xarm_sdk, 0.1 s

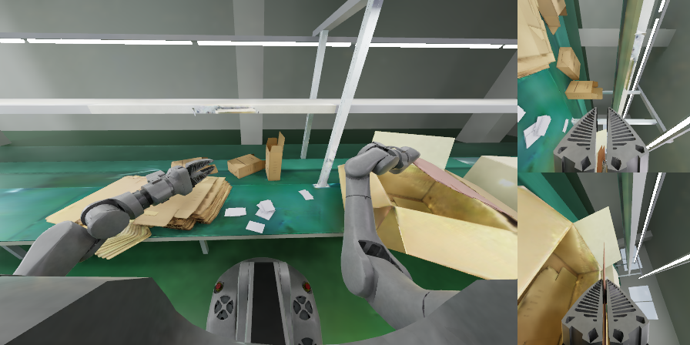R 331 -616 338, 46 -86 -23, -10 -31 94, 5. L 304 224 326, 85 -53 0, 0 0 100, 23. Base. Head 0 30. Camera -236 26 609, 86 0 -51, 0 -100 0
right.set_servo_cartesian([331.1, -616.4, 337.6, 103.9, -13.5, 24.8])
right.set_gripper_position(38)
left.set_servo_cartesian([304.2, 224.0, 326.1, 90.0, 0.1, 57.7])
left.set_gripper_position(163)
base.move(0.0, 0.0, 0.0)
head.move(0.0, 30.4)

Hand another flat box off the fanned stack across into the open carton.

right.set_servo_cartesian([333.0, -621.3, 339.1, 104.0, -13.6, 23.7])
right.set_gripper_position(0)
left.set_servo_cartesian([304.2, 224.0, 325.9, 90.1, 0.1, 57.8])
left.set_gripper_position(174)
head.move(0.0, 30.2)
